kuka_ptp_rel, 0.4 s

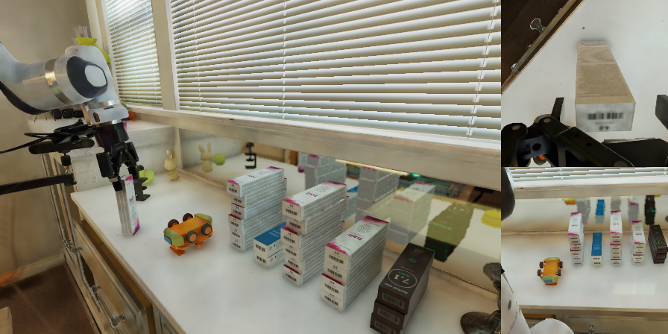R joints 55 1 -18 -134 -15 135 92, 429 278 139, 12 -14 -98, 69 72 -2, 88. Camera 215 -469 388, 63 72 -28, 75 -66 -2

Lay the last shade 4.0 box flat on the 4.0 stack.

PTP_REL {A1 -7.21, A2 7.49, A3 -2.58, A4 8.35, A5 31.35, A6 -13.30, A7 -29.18}
GRIP(87.8)
